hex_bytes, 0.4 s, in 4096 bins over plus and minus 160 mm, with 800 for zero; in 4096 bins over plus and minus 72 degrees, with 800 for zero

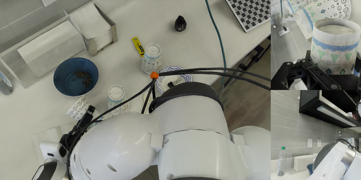R -162 779 303, 31 24 92, -47 88 -7, 73. Camera 882, 0 89 45, 100 0 0

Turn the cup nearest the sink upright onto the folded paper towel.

82388F6926FA6D29092D8
